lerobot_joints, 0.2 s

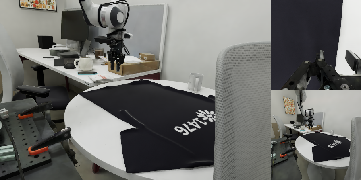R joints 14 40 13 -96 -11 135 27, 609 297 121, -2 2 -100, -9 100 2, 47. Camera 81 -541 345, 60 73 -33, 79 -61 6
{"j1.pos": 14.5, "j2.pos": 39.5, "j3.pos": 12.7, "j4.pos": -96.4, "j5.pos": -10.8, "j6.pos": 134.9, "j7.pos": 27.0, "grip.pos": 53}

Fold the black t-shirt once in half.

{"j1.pos": 16.4, "j2.pos": 43.9, "j3.pos": 11.4, "j4.pos": -90.7, "j5.pos": -12.1, "j6.pos": 134.2, "j7.pos": 28.7, "grip.pos": 53}
